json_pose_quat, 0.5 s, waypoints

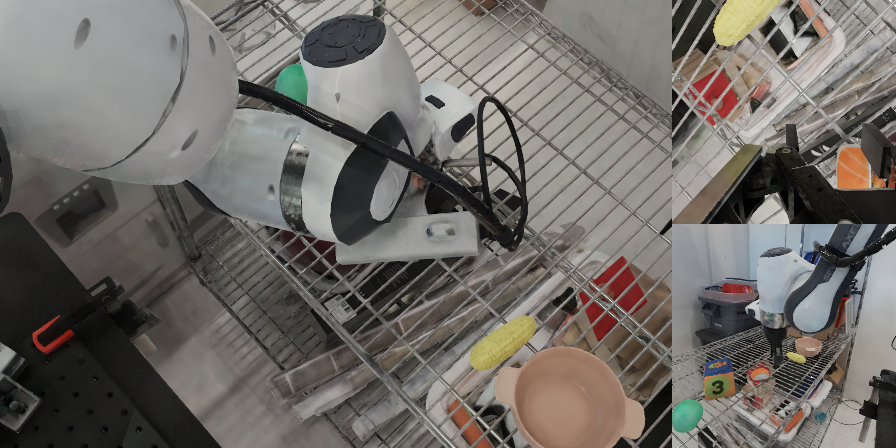R 667 -57 59, 19 -28 -94, -67 66 -33, 51. Camera 342 -249 852, 29 33 -90, 75 -66 0
{"arm": {"position": [0.667, -0.057, 0.059], "rotation": [0.033, -0.373, 0.912, -0.168], "gripper": 0.051}}

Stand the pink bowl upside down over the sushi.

{"arm": {"position": [0.608, -0.144, 0.081], "rotation": [0.116, -0.273, 0.836, -0.462], "gripper": 0.040}}
